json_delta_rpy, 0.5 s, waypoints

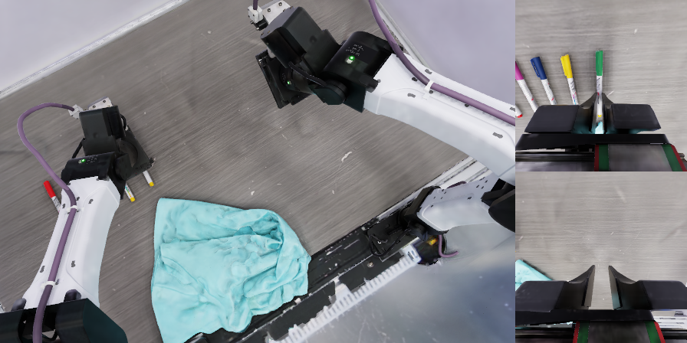R 368 -188 153, 56 2 -83, 1 -100 -1, 30. L 433 143 28, 45 -2 -90, -4 -100 1, 9. Camera 157 2 752, 16 -10 -98, -53 -85 0

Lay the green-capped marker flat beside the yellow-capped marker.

{"right": {"position": {"x": 0.5, "y": -2.7, "z": -1.6}, "rotation": {"roll": -0.6, "pitch": 0.4, "yaw": -0.4}}, "left": {"position": {"x": -4.9, "y": 6.7, "z": -7.9}, "rotation": {"roll": 1.2, "pitch": 1.1, "yaw": 2.2}, "grip": 0.00}}
